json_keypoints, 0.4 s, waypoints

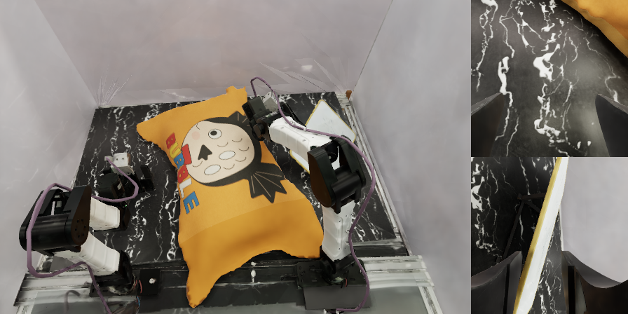R 435 -255 168, 61 -67 -43, -9 -60 80, 40. L 352 312 51, 95 -3 -32, 0 -100 8, 89. Camera -166 -36 882, 57 0 -82, -4 -100 -3
{"right": {"points": [362.5, -175.0, 220.3, 437.8, -237.2, 144.5, 432.5, -272.9, 192.0]}, "left": {"points": [238.6, 316.0, 89.2, 352.0, 257.8, 55.4, 352.5, 366.8, 46.4]}}

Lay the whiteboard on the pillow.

{"right": {"points": [376.3, -157.1, 205.6, 451.4, -236.3, 147.3, 434.4, -266.0, 196.9]}, "left": {"points": [238.7, 316.0, 89.3, 352.1, 257.8, 55.6, 352.7, 366.8, 46.5]}}
